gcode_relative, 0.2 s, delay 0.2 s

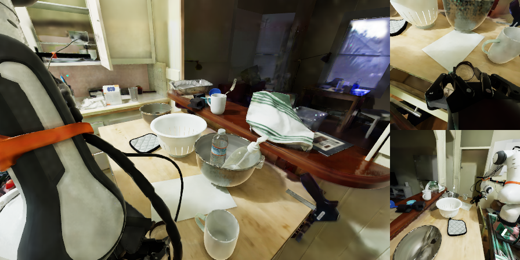R 316 -333 33, 68 39 -62, 49 -87 0, 59. Camera 282 -588 473, 40 79 -46, 90 -43 3

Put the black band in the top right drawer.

G91 G1 X-37.9 Y19.0 Z7.3 A-2.8 B13.6 C-4.5 S18.6
